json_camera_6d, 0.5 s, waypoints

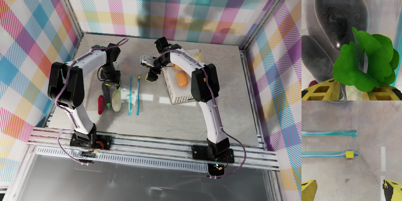R -20 -165 981, -63 32 71, 2 -91 42, 79. L -205 -92 930, -2 45 90, 100 3 1, 25. Camera 860, 2 -47 -88
{"right": {"position": [-0.020, -0.165, 0.981], "rotation": [-0.780, -0.280, -0.559, 0.024, -0.907, 0.421], "gripper": 0.079}, "left": {"position": [-0.205, -0.092, 0.930], "rotation": [0.022, -0.895, 0.446, 1.000, 0.028, 0.007], "gripper": 0.025}}

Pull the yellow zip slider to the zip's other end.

{"right": {"position": [-0.055, -0.152, 1.004], "rotation": [-0.776, -0.299, -0.555, 0.044, -0.904, 0.426], "gripper": 0.046}, "left": {"position": [-0.205, -0.086, 0.952], "rotation": [0.027, -0.898, 0.439, 1.000, 0.031, 0.001], "gripper": 0.024}}
